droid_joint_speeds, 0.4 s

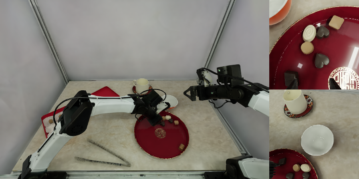R joints 11 63 54 -30 -14 2, 323 -294 237, 69 37 -62, 34 -92 -17, 90. L joints -61 139 114 -30 1 3, 294 -129 55, 26 -51 -82, -90 -44 -1, 42. Camera -166 0 666, 77 0 -64, 0 -100 -1

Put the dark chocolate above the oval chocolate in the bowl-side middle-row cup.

[0.00, 0.00, 0.00, 0.00, 0.00, 0.00, 0.00, 0.00, 0.00, -0.01, 0.00, 0.00, 0.00, 0.53]
